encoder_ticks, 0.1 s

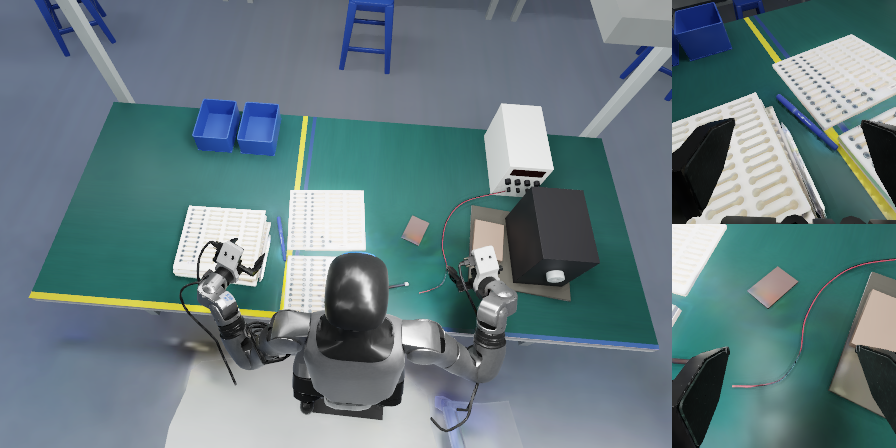R joints 0 -48 -53 -39 24 81 61, 228 -277 185, 73 29 -62, 36 -93 0, 82. L joints 2 33 59 -31 -8 48 -72, 229 289 161, 86 -34 -37, -40 -91 -8, 82. Camera -188 42 1165, 46 2 -89, 9 -100 2
2050,1499,1446,1599,2316,2967,2736,82,2067,2427,2722,1692,1952,2598,1232,82

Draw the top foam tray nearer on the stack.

2050,1499,1446,1599,2316,2967,2736,82,2128,2555,2641,1773,2057,2436,1223,82
